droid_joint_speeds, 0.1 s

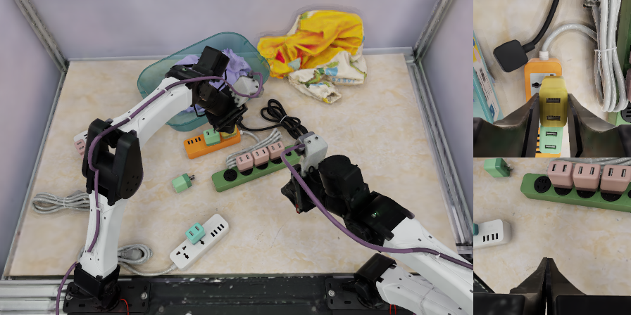R joints 40 44 32 -18 -3 15, 201 -117 157, 62 59 -51, 55 -79 -26, 0. L joints -30 129 113 -49 20 34, 427 14 89, 18 -50 -85, -93 -36 1, 26. Camera -171 -41 951, 50 4 -87, 0 -100 -5

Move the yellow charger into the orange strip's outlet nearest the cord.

[0.00, 0.02, 0.04, 0.03, 0.00, 0.01, 1.00, 0.00, -0.01, -0.01, 0.00, 0.00, 0.00, 1.00]
